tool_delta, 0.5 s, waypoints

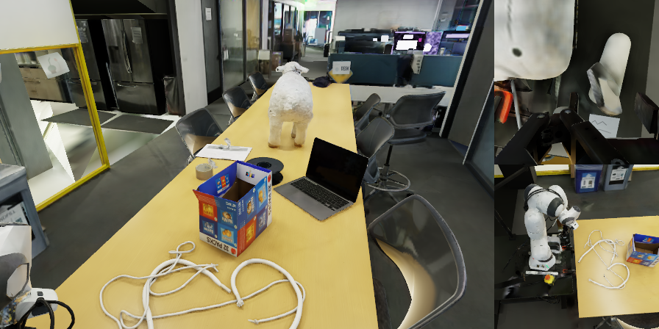R -466 640 278, -6 89 -44, -99 -1 12, 60. Camera 706, 0 44 90, 100 1 0

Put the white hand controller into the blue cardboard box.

R498504525500501500499
